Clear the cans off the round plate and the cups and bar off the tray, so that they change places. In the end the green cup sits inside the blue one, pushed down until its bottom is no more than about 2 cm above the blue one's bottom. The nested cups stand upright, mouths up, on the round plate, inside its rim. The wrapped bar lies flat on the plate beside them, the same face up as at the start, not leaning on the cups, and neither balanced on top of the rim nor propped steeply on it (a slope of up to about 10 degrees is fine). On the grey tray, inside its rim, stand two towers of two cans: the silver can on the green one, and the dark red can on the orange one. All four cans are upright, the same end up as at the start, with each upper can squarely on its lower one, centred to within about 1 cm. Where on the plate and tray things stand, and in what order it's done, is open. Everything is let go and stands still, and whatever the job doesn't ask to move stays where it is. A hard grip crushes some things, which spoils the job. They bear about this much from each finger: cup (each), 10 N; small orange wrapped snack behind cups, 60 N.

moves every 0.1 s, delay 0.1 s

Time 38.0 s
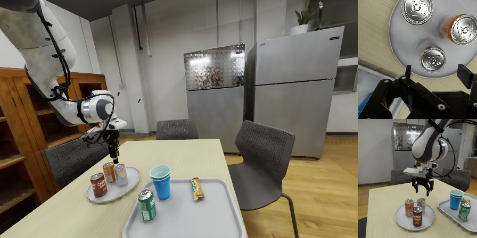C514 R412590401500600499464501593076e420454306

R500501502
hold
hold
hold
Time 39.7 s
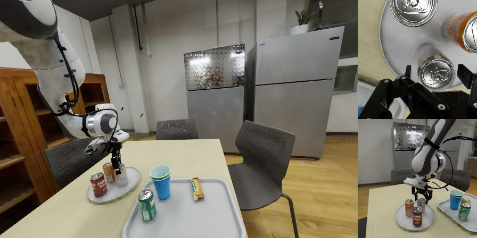C514 R411604402500600500465500594076e419462313

R500507501
R500505501
R500503502
R500502502
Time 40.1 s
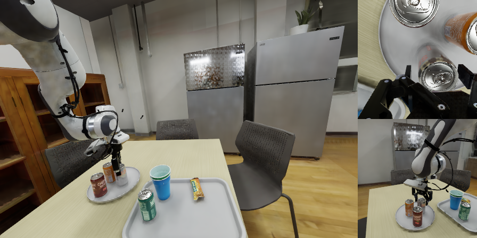C514 R411606401500600500465500594076e419463314

R500501502500500500460
R500502502500500500460
R500502501500500500460
R500502500500500500460
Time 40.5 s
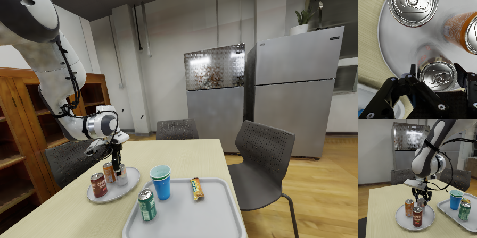C514 R411606402500600500465500594059e419463314

R500501500500499500460
R500501500500499500460
R500501500500499500460
hold
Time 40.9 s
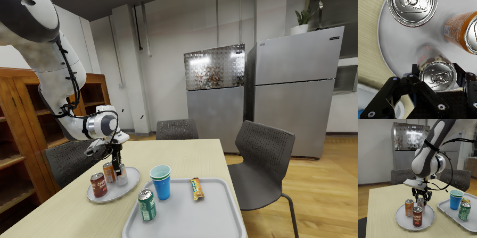C514 R411606402500600500465500594059e419463314

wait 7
R500491500
R500481500
R511468489500498500490
R521455478500496500490
R530450468500494500490
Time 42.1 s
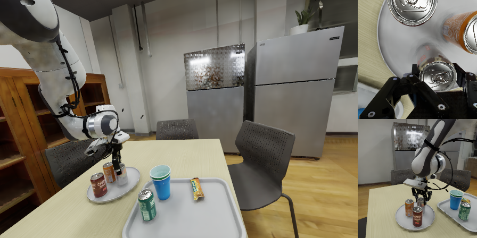C514 R412604403500600501463499593059e420461312

R536449457499494500490
R537451451498494500490
R525462457498496500490
R522464457498495500490
